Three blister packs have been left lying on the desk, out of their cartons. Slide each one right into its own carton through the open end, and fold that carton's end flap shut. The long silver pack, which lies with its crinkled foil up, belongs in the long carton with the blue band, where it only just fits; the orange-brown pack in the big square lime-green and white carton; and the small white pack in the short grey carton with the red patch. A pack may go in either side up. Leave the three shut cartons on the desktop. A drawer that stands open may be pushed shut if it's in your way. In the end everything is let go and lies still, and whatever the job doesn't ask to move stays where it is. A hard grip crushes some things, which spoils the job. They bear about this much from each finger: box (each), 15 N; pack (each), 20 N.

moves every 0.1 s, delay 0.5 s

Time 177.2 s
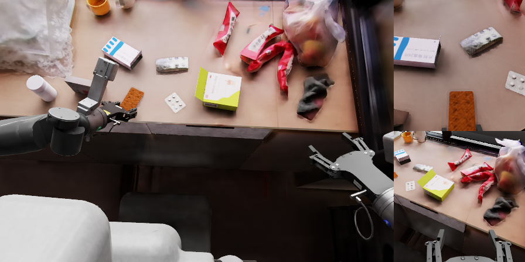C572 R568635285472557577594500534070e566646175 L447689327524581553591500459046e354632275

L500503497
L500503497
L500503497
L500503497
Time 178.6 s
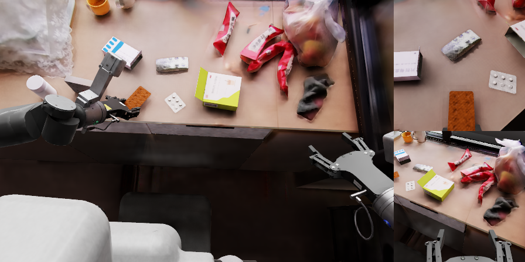C572 R568635285472557577594500534070e566646175 L454685329537582543576500435046e355627276

L529495526501531501500
L526495524501532501500e545477525
L521497521502528501500
L516498519502522501500
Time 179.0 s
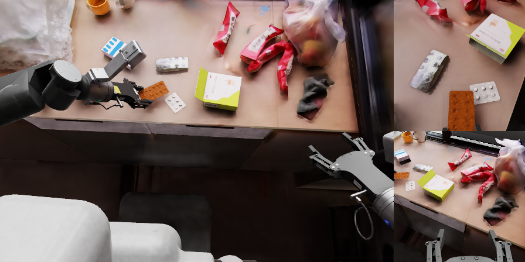C572 R568635285472557577594500534070e566646175 L467684337554582522539499408046e363624283

L513503511501514501500
L512507507501507501500
L510510502
L508511500
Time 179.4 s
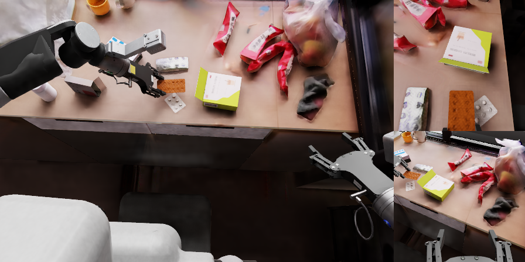C572 R568635285472557577594500534070e566646175 L477683343558581500501499400046e375618290

L504506500
L502502500
L501499502
L501499502
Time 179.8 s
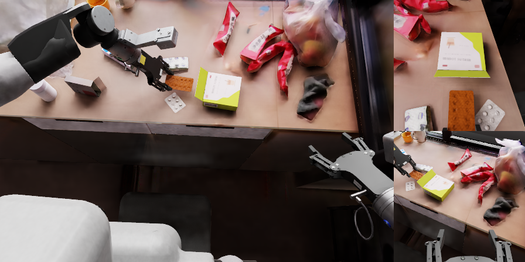C572 R568635285472557577594500534070e566646175 L481685346557582492487500401046e385617294

hold
hold
hold
L506499499
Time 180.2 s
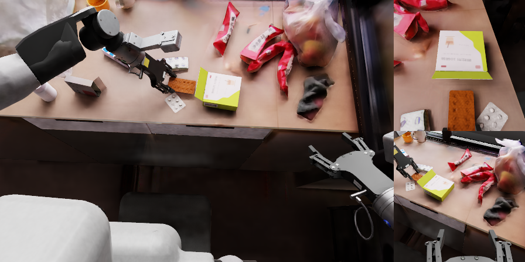C572 R568635285472557577594500534070e566646175 L483687346557582492487499401046e387618295

L512499497
L517500496
L517500496
L517500496
L517499497
L520500496
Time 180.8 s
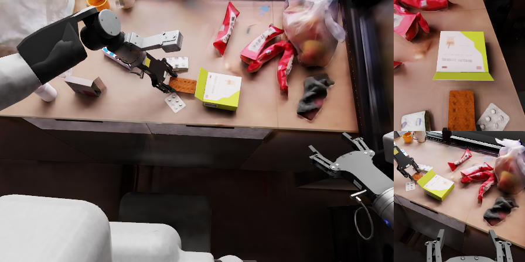C572 R568635285472557577594500534070e566646175 L484687346557582493487500401046e388618295

L523502496
L524503496
L524502496
L521501496
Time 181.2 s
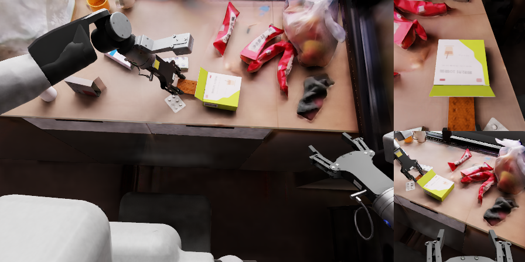C572 R568635285472557577594500534070e566646175 L491687344557582493487500401046e393619296

L519502496
L511501498500499500514
L504500499500499500510
L496499501499501494506
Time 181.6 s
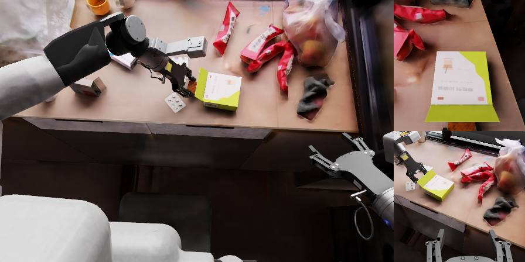C572 R568635285472557577594500534070e566646175 L500688343557582493487500401046e399620297

L491499502498502489500
L483501504497502486500
L483500502497503483500
L488501502497501485494
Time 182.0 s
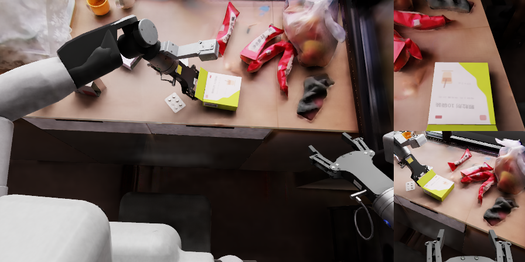C572 R568635285472557577594500534070e566646175 L505689341558581493487501401056e401622297

L494502501496499488494
L499501500497499489488
L498502502498499489488
L498503502498499490488
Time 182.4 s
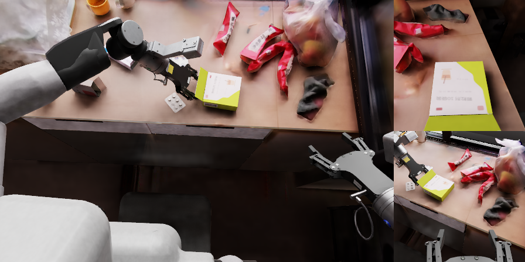C572 R568635285472557577594500534070e566646175 L500688342571569488482501402056e395626296

L499503501498500492488
L499504501498500495488
L499505501499499498488e500509498
L500504500500499500491
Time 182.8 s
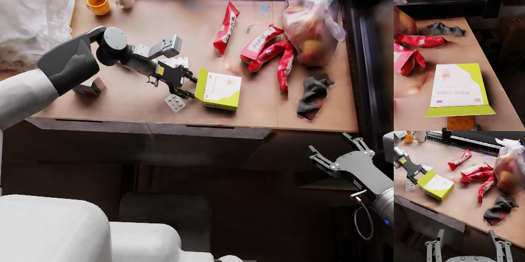C572 R568635285472557577594500534070e566646175 L499689342582555486483501401040e389634294

L499504499499500501495
L499504499
L499503499
L499503499
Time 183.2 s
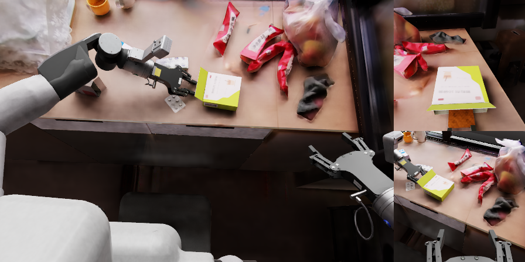C572 R568635285472557577594500534070e566646175 L499689343586549486483501401026e389637294

L499504499
L499504499
L499503499
L504502498
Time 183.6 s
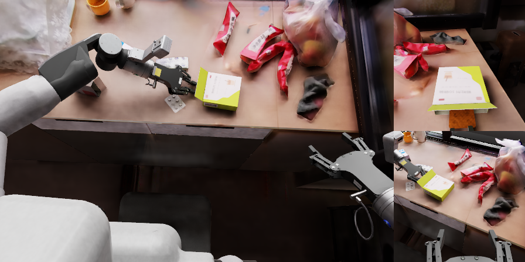C572 R568635285472557577594500534070e566646175 L499689343586549486483501401021e389638294

L510501497
L514501497
L513501498
L512500499
L512500499
L512500498
L511500499
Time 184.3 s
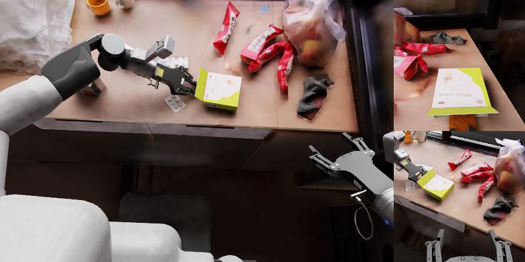C572 R568635285472557577594500534070e566646175 L503689342585550485483500401021e391638294

L500500500
L489499502
L483496504501500505500
L483493505502500511500
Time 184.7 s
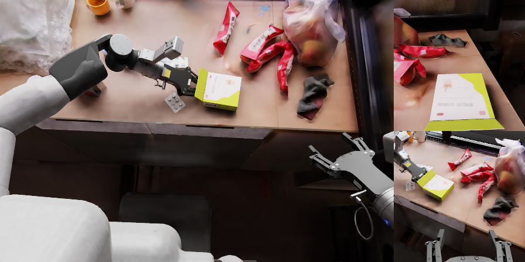C572 R568635285472557577594500534070e566646175 L508689342585550485483500401021e394638295

L489492503503500510500
L493491502503500506500
L496496501501500503500
L498497502
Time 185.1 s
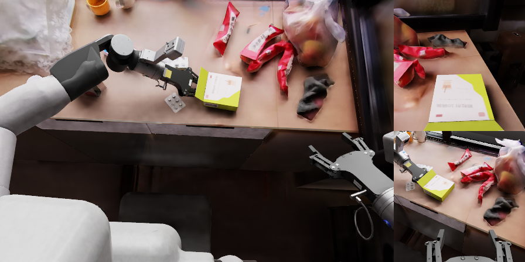C572 R568635285472557577594500534070e566646175 L504689342583554485483499401021e393636295

hold
hold
hold
hold
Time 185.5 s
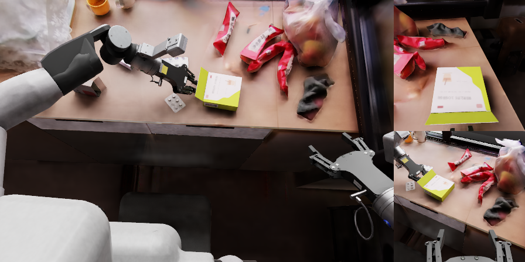C572 R568635285472557577594500534070e566646175 L501687342578561486483500401021e392632295

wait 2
L498489500501500504500
L495478501502500508500
L496466501503500511500
L496464501503500512500
L511475498503501507500
L523489497502501503500
L520504496
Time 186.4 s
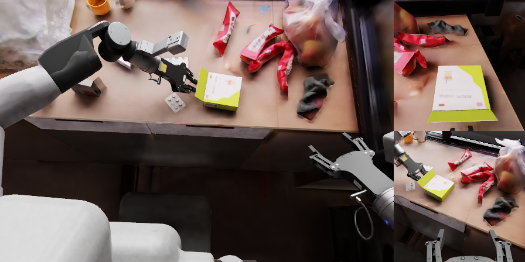C572 R568635285472557577594500534070e566646175 L500682343573567488484499401021e393626296

L512510498
L498515501
L490517501
L489519503
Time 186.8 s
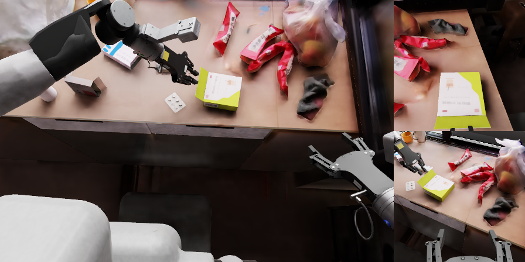C572 R568635285472557577594500534070e566646175 L503674342566574489483500401021e396619296

L493521502
L499522500
L501522500
L505516499
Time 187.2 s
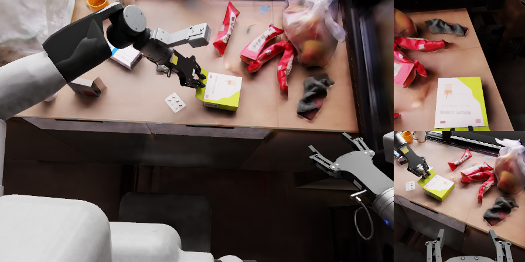C572 R568635285472557577594500534070e566646175 L504678342566574489483500401021e399621297

L507511498
L507505498
L506503499
L506502499
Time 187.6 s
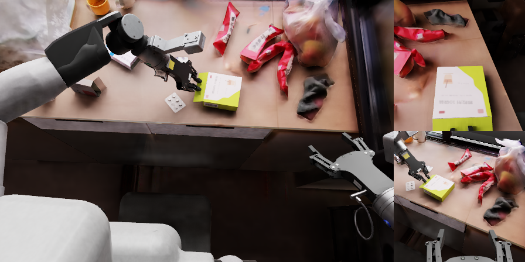C572 R568635285472557577594500534070e566646175 L503686343566574489483500401021e398624297

L506501499
L504501499
L502501500
hold
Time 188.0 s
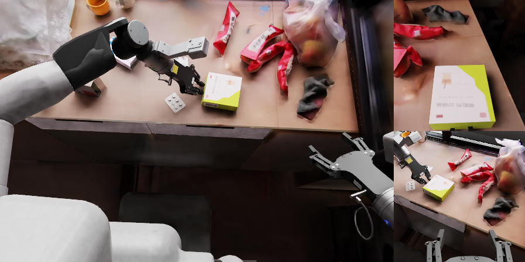C572 R568635285472557577594500534070e566646175 L506689342566574489483500401021e400626297

hold
hold
L496489501
L491479501
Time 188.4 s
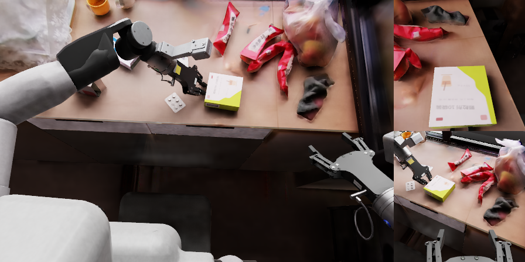C572 R568635285472557577594500534070e566646175 L507689342566574489483500401021e401626297

L469474503502500504506
L451477502504501508506
L438482503505501510511
L435486501504500509508
L433489500504500508512
L433489500503500508508
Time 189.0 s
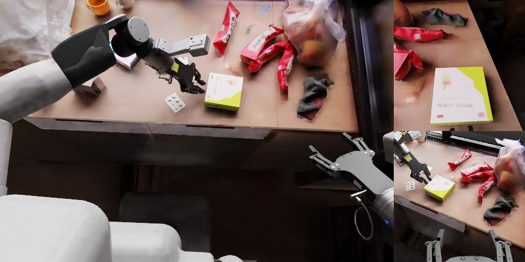C572 R568635285472557577594500534070e566646175 L499683342563577489482501402024e394621296

L434489500503500508509
L434488501504500507505
L434488500504501507500
L434488499503500507500
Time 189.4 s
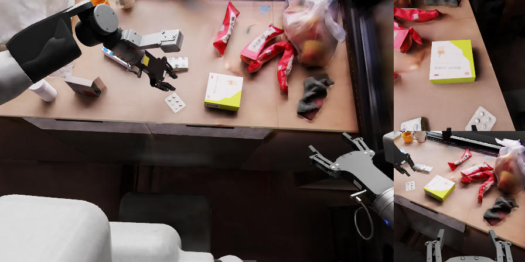C572 R568635285472557577594500534070e566646175 L477678342554584493481503402036e381613292

L435488499503500508500
L435489500503500508500
L444490500504500508500
L451491500504500508500e487482479
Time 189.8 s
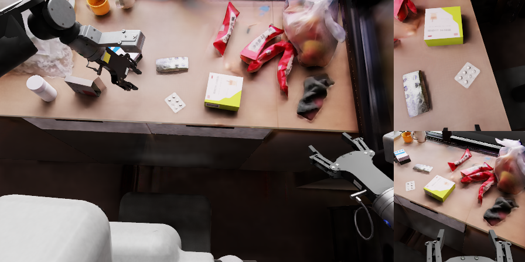C572 R568635285472557577594500534070e566646175 L450674342544589496480506402044e367607284

L467493499503501506500e494481485
L475495501502500505500
L488498500
L496499499
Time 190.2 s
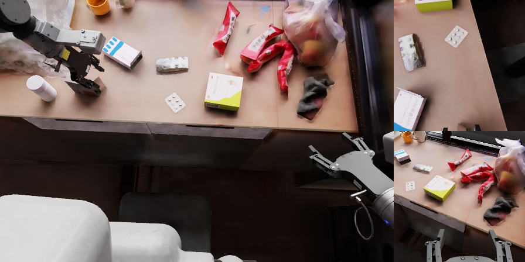C572 R568635285472557577594500534070e566646175 L425670342534594500479508403044e358603275

hold
hold
hold
hold
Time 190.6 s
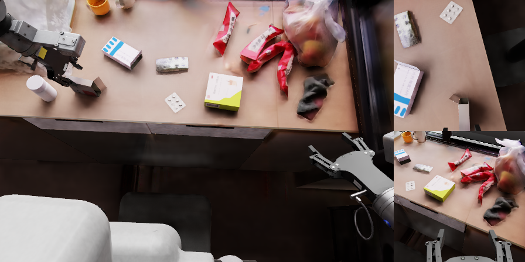C572 R568635285472557577594500534070e566646175 L415668341527596502477509403044e355598270

L500510499497500501495
L501519499495500501495
L503523498494500501494
L503521498494499501494e514495511
L502512499496500501494e511492507
L498504502499500502494
L500499502500500500494
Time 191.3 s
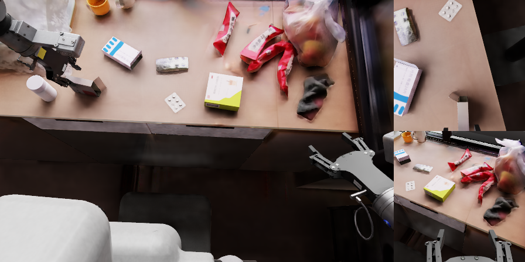C572 R568635285472557577594500534070e566646175 L415671341526596499477506403040e356598271

L501500500500500500494
L501500500500500500494
L501500500500500500494
hold
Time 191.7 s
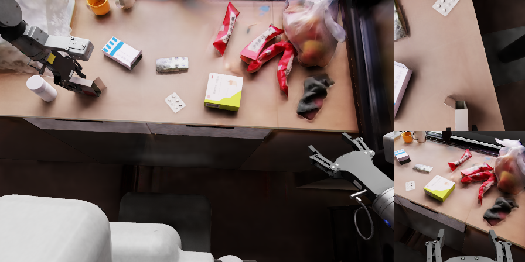C572 R568635285472557577594500534070e566646175 L416677341525597494478500403032e359598274

hold
hold
hold
hold
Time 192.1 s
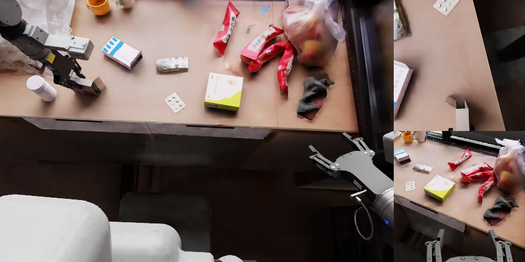C572 R568635285472557577594500534070e566646175 L416677341525597494478500403025e359598274

L500500500500500500495
L500500500500500500495
hold
hold
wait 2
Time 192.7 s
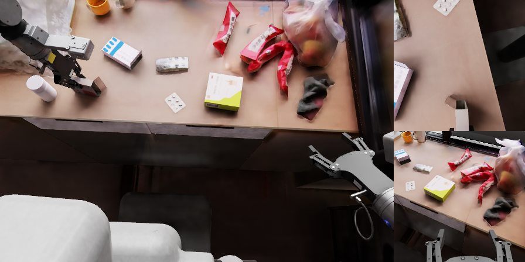C572 R568635285472557577594500534070e566646175 L416677341525597494478500403021e359598275

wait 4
L504497501505502498500
L509494501511504497500
L515494500517506495500
L519495500520507494500
L519499498521508493500
L519501498521508492500
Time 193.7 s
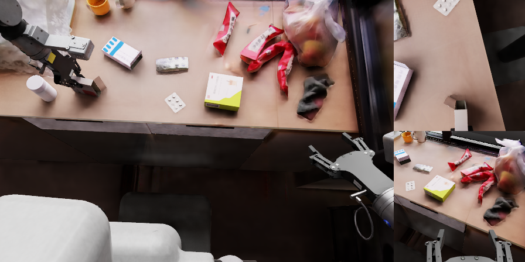C572 R568635285472557577594500534070e566646175 L417676341526596499476505403020e357598272

L518504498519507492500
L516507498518507493500
L511508497512505495500
L507508496507504496500
